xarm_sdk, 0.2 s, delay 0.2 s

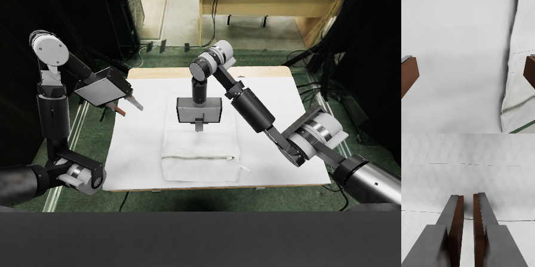R 514 -2 20, 0 0 -100, 0 100 0, 6. L 550 242 94, 0 -43 -91, 0 -91 43, 74. Base. Head 0 60. Camera 136 0 650, 50 -1 -87, 0 -100 1
right.set_servo_cartesian([513.5, -2.5, 19.9, -179.9, 0.2, 180.0])
right.set_gripper_position(64)
left.set_servo_cartesian([549.9, 242.4, 93.5, 154.8, 0.2, 0.1])
left.set_gripper_position(850)
base.move(0.0, 0.0, 0.0)
head.move(0.0, 60.0)

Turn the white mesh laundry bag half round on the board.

right.set_servo_cartesian([515.1, -9.3, 19.4, -179.8, 0.3, 163.7])
right.set_gripper_position(0)
left.set_servo_cartesian([551.8, 230.9, 93.7, 155.1, 1.0, 1.9])
base.move(-0.1, -0.1, 0.0)
